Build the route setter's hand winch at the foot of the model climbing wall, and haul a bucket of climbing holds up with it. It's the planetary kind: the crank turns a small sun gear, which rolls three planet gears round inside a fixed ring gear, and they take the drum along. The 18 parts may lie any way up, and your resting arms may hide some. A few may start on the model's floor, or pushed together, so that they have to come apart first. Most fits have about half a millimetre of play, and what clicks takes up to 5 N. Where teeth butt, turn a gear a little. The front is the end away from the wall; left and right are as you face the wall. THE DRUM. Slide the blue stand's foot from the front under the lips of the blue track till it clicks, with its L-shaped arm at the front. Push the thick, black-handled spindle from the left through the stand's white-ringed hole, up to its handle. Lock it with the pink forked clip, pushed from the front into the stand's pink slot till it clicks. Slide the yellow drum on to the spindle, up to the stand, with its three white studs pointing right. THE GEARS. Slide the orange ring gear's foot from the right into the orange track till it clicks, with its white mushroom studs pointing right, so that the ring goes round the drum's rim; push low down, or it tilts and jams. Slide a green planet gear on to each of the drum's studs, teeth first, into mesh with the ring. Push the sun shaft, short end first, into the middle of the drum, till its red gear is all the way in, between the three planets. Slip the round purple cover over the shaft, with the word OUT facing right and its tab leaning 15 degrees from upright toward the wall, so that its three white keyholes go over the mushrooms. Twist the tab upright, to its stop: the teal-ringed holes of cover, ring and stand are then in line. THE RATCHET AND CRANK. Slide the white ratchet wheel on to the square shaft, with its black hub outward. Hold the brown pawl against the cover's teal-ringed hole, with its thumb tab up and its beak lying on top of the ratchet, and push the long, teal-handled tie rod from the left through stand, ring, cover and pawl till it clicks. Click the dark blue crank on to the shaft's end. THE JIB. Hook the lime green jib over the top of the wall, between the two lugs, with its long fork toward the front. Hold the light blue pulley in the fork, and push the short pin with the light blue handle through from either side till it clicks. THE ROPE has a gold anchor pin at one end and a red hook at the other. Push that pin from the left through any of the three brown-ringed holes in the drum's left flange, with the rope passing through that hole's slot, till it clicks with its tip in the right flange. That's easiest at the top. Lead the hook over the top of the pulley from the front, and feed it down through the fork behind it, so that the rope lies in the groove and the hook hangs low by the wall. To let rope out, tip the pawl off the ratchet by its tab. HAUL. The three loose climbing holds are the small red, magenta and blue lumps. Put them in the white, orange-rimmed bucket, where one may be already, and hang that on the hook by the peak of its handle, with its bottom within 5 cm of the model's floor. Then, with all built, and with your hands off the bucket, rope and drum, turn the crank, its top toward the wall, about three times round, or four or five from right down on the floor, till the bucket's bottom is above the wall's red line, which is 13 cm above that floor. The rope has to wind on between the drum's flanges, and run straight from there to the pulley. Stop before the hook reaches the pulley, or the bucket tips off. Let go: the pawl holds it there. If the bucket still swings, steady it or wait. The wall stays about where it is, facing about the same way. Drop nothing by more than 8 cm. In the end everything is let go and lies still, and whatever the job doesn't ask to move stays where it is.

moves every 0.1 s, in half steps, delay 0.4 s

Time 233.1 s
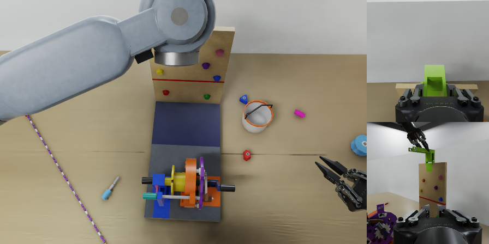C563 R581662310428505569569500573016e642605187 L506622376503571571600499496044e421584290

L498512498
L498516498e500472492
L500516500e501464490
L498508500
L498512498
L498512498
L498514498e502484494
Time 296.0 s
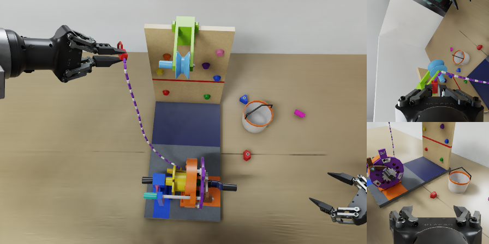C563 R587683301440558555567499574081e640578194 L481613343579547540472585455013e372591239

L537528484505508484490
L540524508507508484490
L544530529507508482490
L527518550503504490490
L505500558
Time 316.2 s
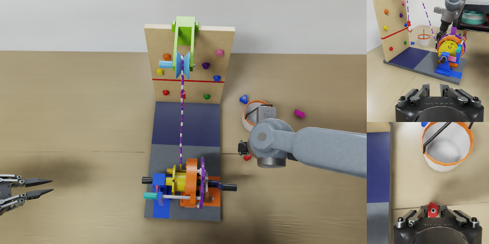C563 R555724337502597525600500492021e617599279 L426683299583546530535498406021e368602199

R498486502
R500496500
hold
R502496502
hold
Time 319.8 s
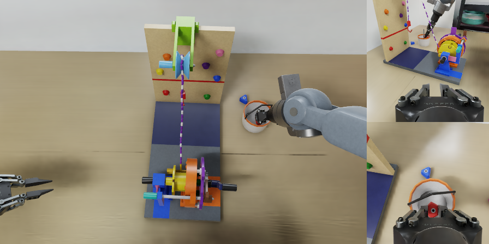C563 R564714363489591540599504516021e621597274 L426683299583546530535498406021e368602199

R500512506
R500508502e492494508
R500504500e494492504
hold
hold
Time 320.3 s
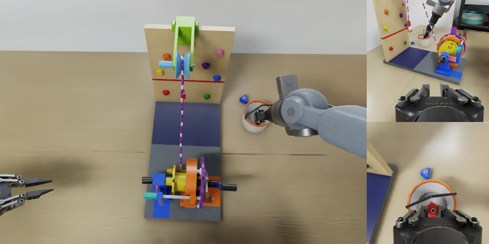C563 R564716365489591540599504516021e620597276 L426683299583546530535498406021e368602199

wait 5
R500500500502500500514
R500500500502500500509
R502502498500498500507
hold
hold
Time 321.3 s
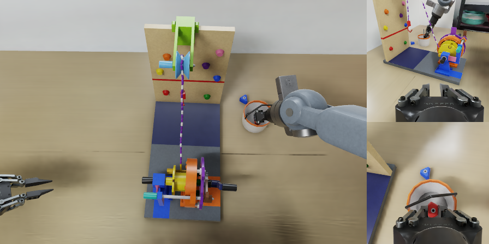C563 R564716365489591541599504516022e619597277 L426683299583546530535498406021e368602199

hold
hold
hold
R503474488
R505448476
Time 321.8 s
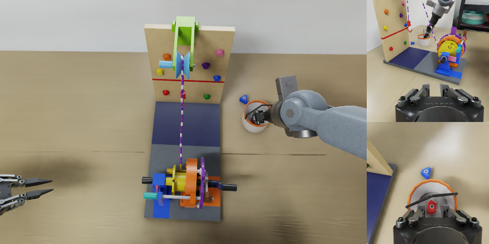C563 R564717365489591541599505517029e619596276 L426683299583546530535498406021e368602199

R502428470
R500424466
R500416462
R500410460
R486432501496500500512
R473456542492502498512
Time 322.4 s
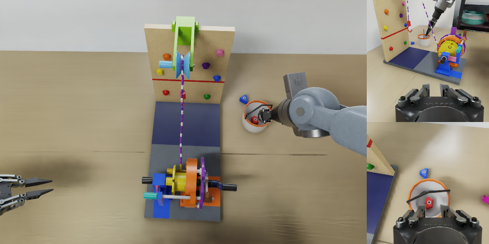C563 R567704360490591541599504516029e623591270 L426683299583546530535498406021e368602199

R476466563492504496509
R482492565494504496500
R482520565494504496500e428488566
R480538559490504495500e420494567
R493522542494504496500
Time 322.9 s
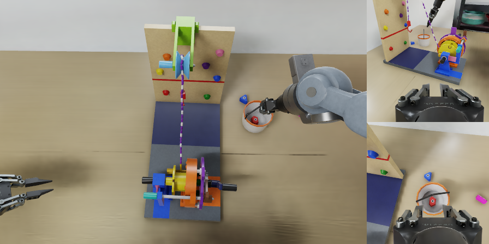C563 R564691360491593536599504515039e623585268 L426683299583546530535498406021e368602199

R496528536496504498500
R492544536494502498500
R484548533494502498500e441516543
R490534531e448508533
R496526526498502498500
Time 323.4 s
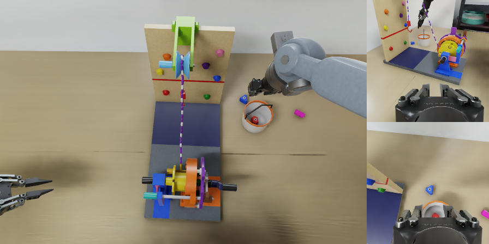C563 R560695374495595531599501512040e608583282 L426683299583546530535498406021e368602199

R499526516
R495524510
R498520508498500500500
R496514508e473498512
R496512506e471494510
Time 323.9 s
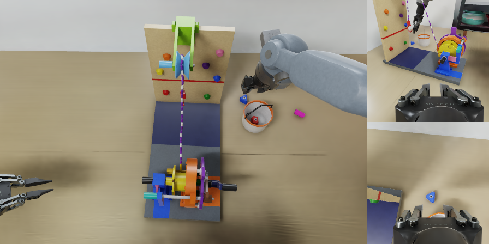C563 R557704381497596528599500511040e597587290 L426683299583546530535498406021e368602199

R500508508
R498508508498502500500
R496512506
R496510504
R498504502
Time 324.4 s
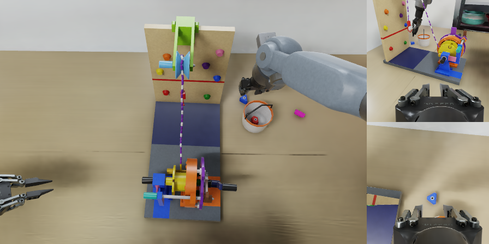C563 R557709382497596527599500510041e592589292 L426683299583546530535498406021e368602199

Re492494502
R496502498e492494502
hold
R496498502
hold
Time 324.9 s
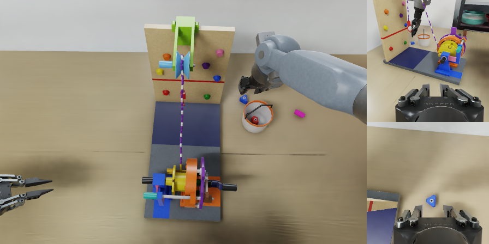C563 R557710383497597526600500509041e591590293 L426683299583546530535498406021e368602199

hold
hold
hold
R498524508
R497550514498500498500
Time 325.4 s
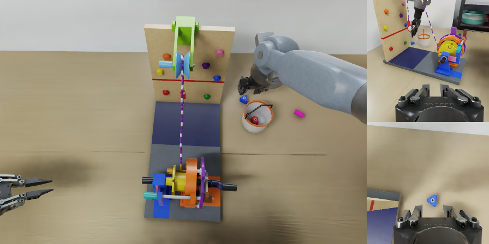C563 R556710383497597526600500510041e590590294 L426683299583546530535498406021e368602199

R499562510
R501554510
R505542510
R504540508
R504524504
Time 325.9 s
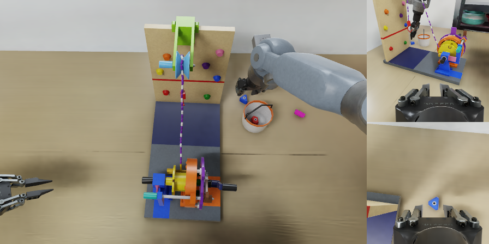C563 R555716385497597525600500510041e587594295 L426683299583546530535498406021e368602199

R504510500
R504502500498498500460
R502502498498498500460
R502502498500500500471
R500504498498500500477
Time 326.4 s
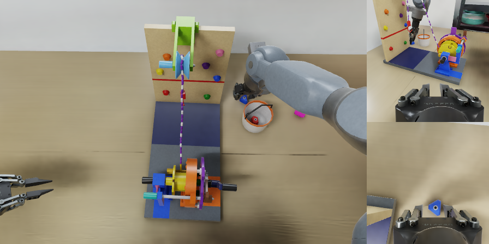C563 R555724387498597525600500510041e583601297 L426683299583546530535498406021e368602199

R500502498498500500477
R500502498500500500477
hold
hold
R500482498
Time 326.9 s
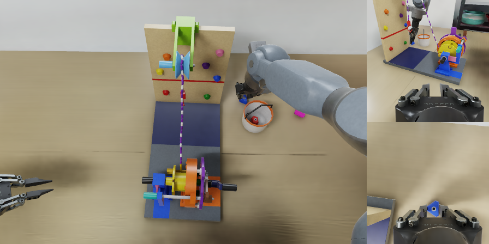C563 R555725388498597524599500510024e583602298 L426683299583546530535498406021e368602199

R500462498
R500446502
R498444504
R496448500
R500448500
